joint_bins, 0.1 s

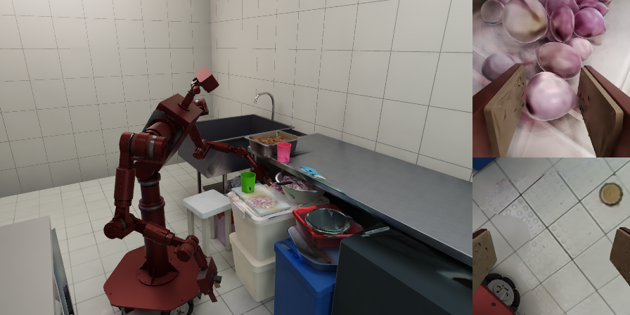R joints 118 -76 -86 -77 19 53 -9, 430 -398 -139, 33 2 -94, 0 -100 -3, 74. L joints 42 66 -71 -76 -45 35 24, 659 454 21, 69 -32 -65, -43 -90 0, 30. Base. Head 32 58. Camera 648 -1481 908, -11 93 -34, 99 11 0

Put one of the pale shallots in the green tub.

128 128 128 128 128 128 128 255 135 125 125 117 131 131 123 94 128 128 128 128 128
